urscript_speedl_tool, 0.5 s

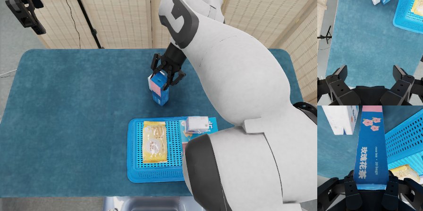R 2 635 355, -47 74 -48, 74 3 -67, 47. L -298 359 386, 0 100 0, 28 0 -96, 85. Camera 830, 0 92 38, 100 0 0

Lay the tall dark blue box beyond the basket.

speedl(in_tool([-0.059, -0.005, -0.048, -0.07, 0.11, 0.10]), a=5) # right
rq_move(115) # right
speedl(in_tool([0.000, 0.000, 0.000, 0.00, 0.00, 0.00]), a=5) # left
rq_move(1) # left
